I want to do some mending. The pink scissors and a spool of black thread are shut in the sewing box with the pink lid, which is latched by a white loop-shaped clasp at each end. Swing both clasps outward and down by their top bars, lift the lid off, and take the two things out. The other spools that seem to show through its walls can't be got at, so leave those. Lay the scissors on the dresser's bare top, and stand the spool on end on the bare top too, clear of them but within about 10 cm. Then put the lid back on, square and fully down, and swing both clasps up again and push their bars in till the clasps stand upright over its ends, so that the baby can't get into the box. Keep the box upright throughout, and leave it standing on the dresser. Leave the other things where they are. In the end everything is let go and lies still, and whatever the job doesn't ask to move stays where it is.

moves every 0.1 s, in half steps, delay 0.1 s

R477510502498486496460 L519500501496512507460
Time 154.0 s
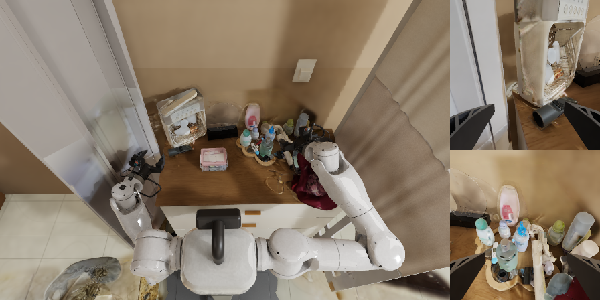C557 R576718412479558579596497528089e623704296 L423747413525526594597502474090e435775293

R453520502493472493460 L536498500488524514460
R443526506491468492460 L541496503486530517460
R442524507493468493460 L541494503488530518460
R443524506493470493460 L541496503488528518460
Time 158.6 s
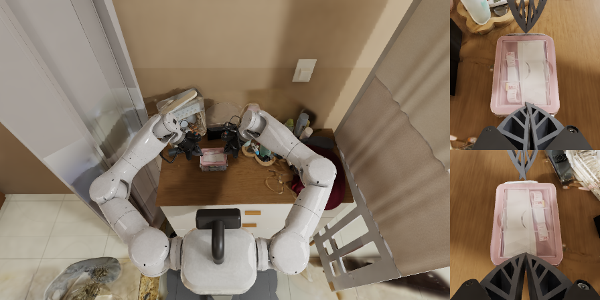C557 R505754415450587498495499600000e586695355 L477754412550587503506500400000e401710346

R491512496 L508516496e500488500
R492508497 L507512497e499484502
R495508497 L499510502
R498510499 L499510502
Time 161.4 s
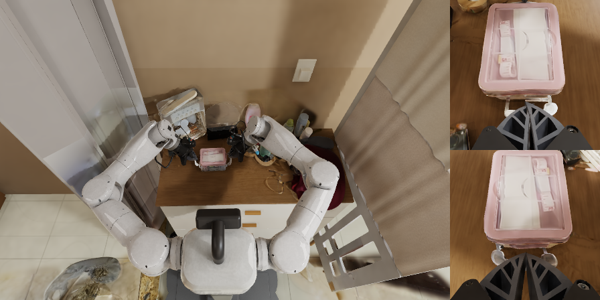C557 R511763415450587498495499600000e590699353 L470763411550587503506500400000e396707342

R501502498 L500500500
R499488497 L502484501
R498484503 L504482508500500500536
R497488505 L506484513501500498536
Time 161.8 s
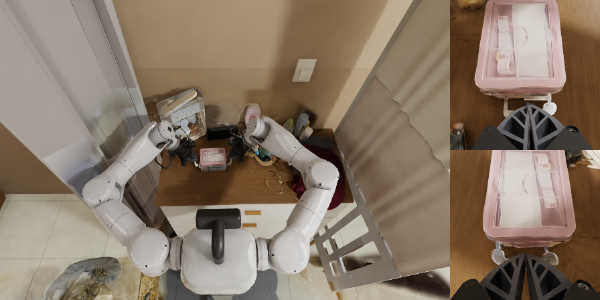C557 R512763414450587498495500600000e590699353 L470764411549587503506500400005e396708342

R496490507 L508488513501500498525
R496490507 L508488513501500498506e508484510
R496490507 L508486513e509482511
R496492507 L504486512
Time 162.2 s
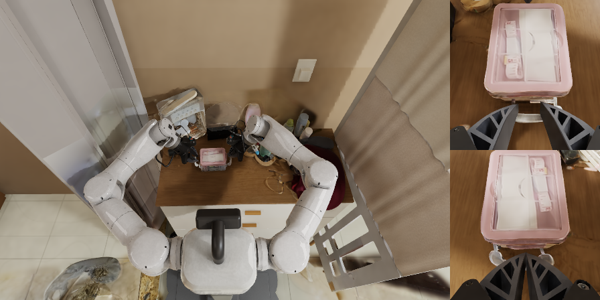C557 R511762415450587498495500600000e589699354 L471763413550587503507499400035e398706343

R496494502 L506490506
R497494501 L506492502
R497494501 L506492502
R499496502 L504492501
R498496499 L504494501
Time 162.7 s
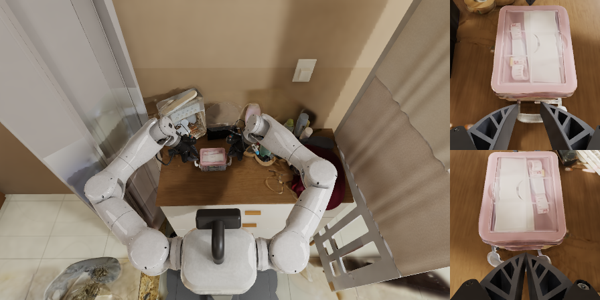C557 R511762416450587498495500600000e588698354 L471762414550587503507500400035e398705344

L503496502
L502496501
hold
hold
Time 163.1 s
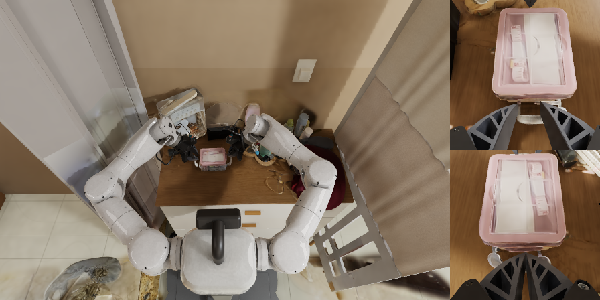C557 R510761416450587498495499600000e588698354 L471762414550587503506500400035e399705344

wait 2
R490498501 L504498501
R481498499500502500500 L506496502500502500500
R478498500 L511496502
R482500498 L515498503
R489498498 L511498502
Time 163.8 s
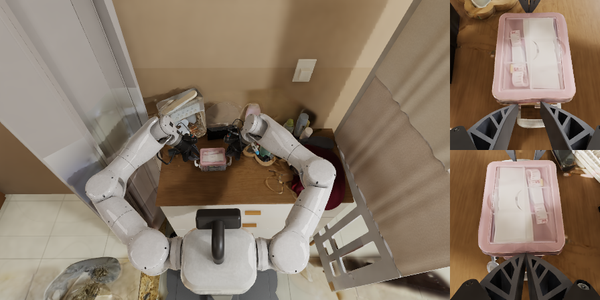C557 R508761416450587499497499600000e587698355 L472761415550587503506500400035e399705345

R491494496 L509496501
R489486495 L508486498
R489478495 L508478498
R489470495 L508470498
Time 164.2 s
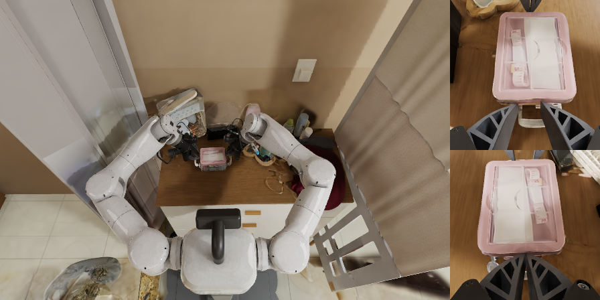C557 R508760416451587499497499600000e587697355 L473760415550587503506500400036e400704345

R491466496 L508466498e503474502
R489478498 L509476501e503480502
R488492497 L506488502
R488498492 L507498500
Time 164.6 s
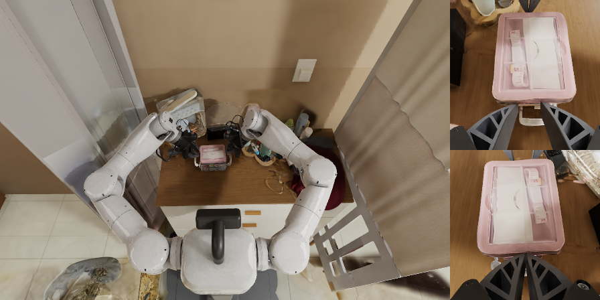C557 R508755417451587500497499600000e587695354 L473755415550587503506500400036e399701345

R490498493 L508498498
R490498493 L507498497
R488498492 L507498497
R488498492 L507498497
R490498493 L507498497
R491496463 L509496468
R491492434 L509492439
R491490438 L509490443
R492492437 L509492443
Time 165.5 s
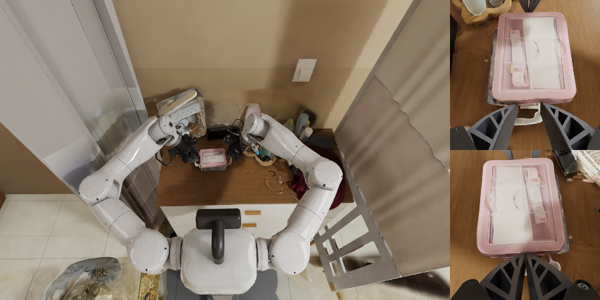C557 R509755410451587500498499600000e592696352 L473755408549587503506500400036e396701341

R492492425 L511494433
R491494434 L510494442
R490500436 L509502443
R491508427 L510510435
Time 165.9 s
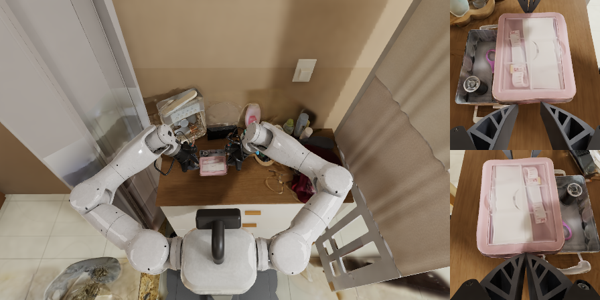C557 R509754399451587500498499600000e598696347 L474754397549587503506500400036e390702334

R490508436496494502500 L509510443
R489530455496494502500 L509532461
R491550467 L509552472
R491548467 L508550474
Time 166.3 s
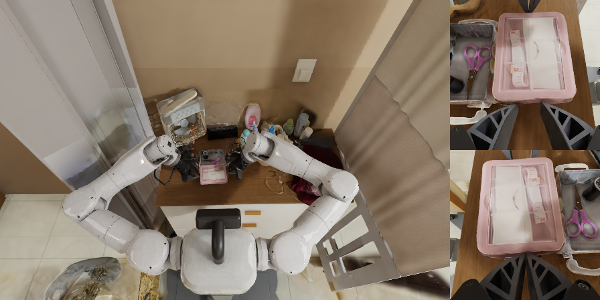C557 R509759390451587500498499600000e602698343 L474759388549587504507501400036e387704329

R489540476e501504498 L508542484
R490536486e499502502 L508538491
R490534486 L510534492
R489528488 L507528493
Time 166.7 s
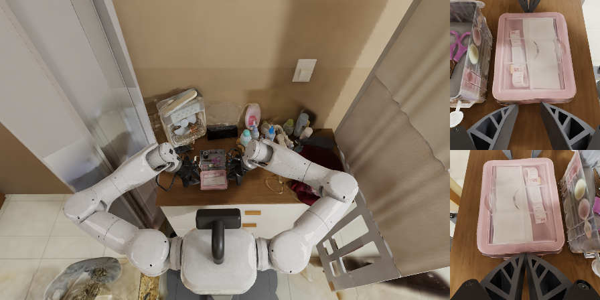C557 R510768388451587499498499600000e603701343 L474768386549587504507500400036e386707328

R489522488 L508522496
R489516491 L508518496
R489512491 L509514497
R489512491 L508512498
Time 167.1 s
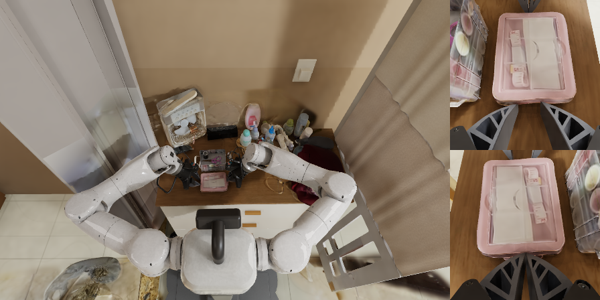C557 R509772388451587499497500600000e603702343 L474772386549587503507500400036e386708327

R488512492 L508512498
R489512491 L509512497
R489512491 L509512497
R489506491 L509506497
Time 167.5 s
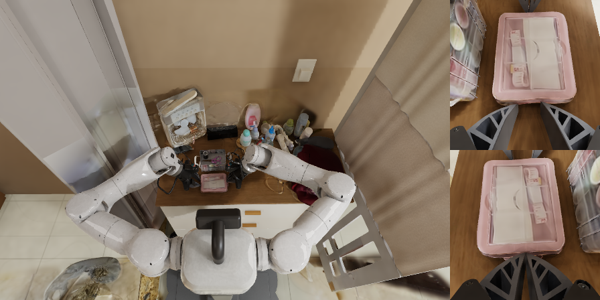C557 R509775388451587499497500600000e603703343 L474775386549587503507500400036e386709328

R489500491 L509502497
R488500492 L508500498
R488500492 L508500498
R489498491 L509500497
R489498491 L509500497
R489500491 L509500497
R489500491 L509498497
R501498491 L498498496
R513498492 L486498496
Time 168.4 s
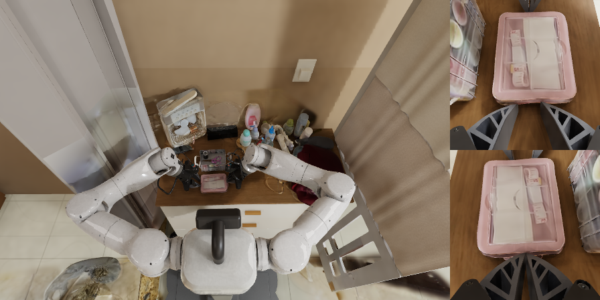C557 R509775387451587499497500600000e603703343 L474775386550587503506500400036e386709328

R523486494 L482470498501500503492
R531474501 L482444502500498507492
R523472501 L490440508
R524472499 L501440517502500508500
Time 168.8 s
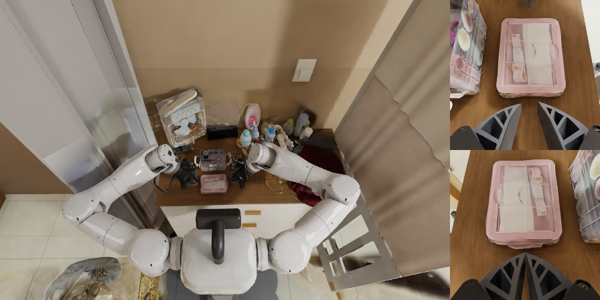C557 R514771386450587497496501600000e606702340 L471768385548588502506499400029e386706327

R528470497 L506436523500498514500
R526474501 L513440528504500512500
R526474501 L515450539503500514500
R530472498 L516456552501500517500
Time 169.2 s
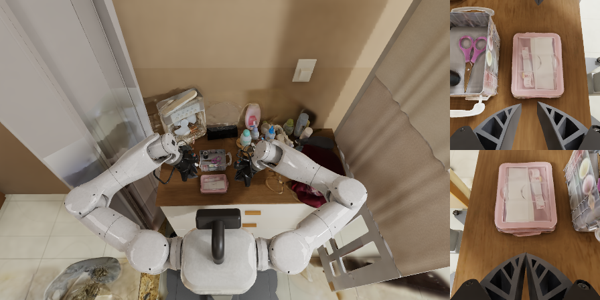C557 R519766386450587497495501600000e609700336 L472757389540592502507499400028e389701333

R526474501 L518464548502500516500
R527474499 L518476553500500514500
R528474497 L516484559500500514500
R526476501 L516486556501500513500e558448539
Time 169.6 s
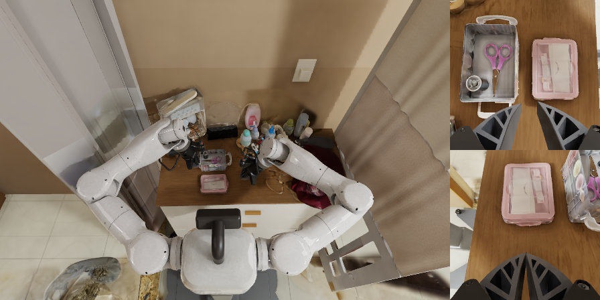C557 R525760385450587497495501600000e611698332 L475750399530595502507500400028e399694343

R514486500 L511492531500500507500e537452520
R504496501 L502494530502500508500
L502498533501500506500
L504500529499500504500
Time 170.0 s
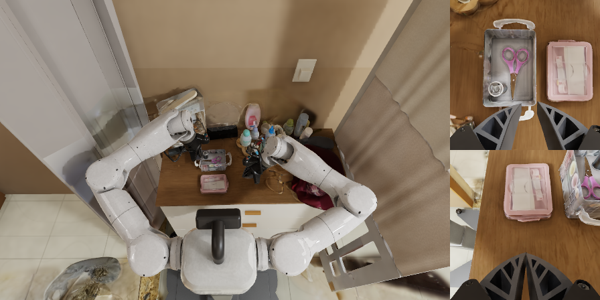C557 R527758385450587497496500600000e613698330 L477748407525597502507500400028e407686348

L503502524e527476511
L501502520499500504500e524472507
L498500518501498506500
L500500514
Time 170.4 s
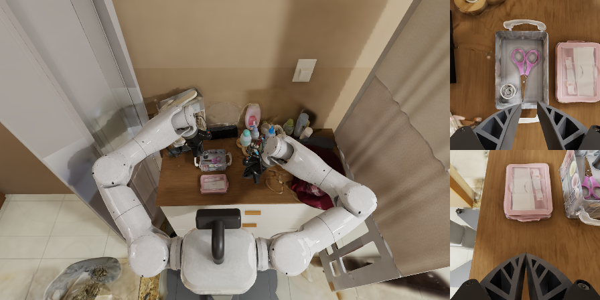C557 R527758385450587497496500600000e613698330 L478748411523597501506500400028e412683351

L501502513
L501502513501500503500e519480503
L499504512e522476503
L496500509
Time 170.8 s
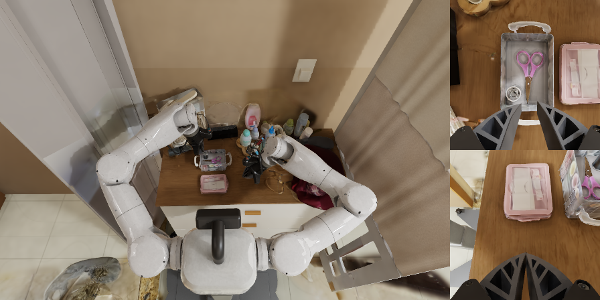C557 R527758385450587498495500600000e613698330 L479749413522597501506499400028e415681351

L497500505
hold
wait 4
L502502504501514503500
L503502507501530506500
